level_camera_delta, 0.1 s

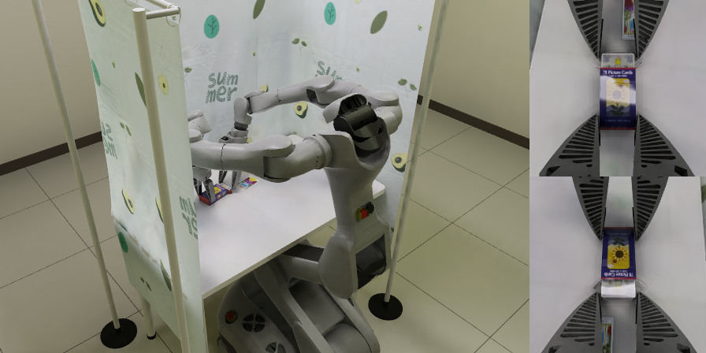R -155 1212 1722, -24 93 -28, -77 0 64, 61. L -236 1207 1628, 9 99 10, 76 0 -65, 61. Camera 1237, 0 56 83, 100 0 0

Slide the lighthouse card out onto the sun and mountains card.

R498502498500501500501 L500500500500500500498
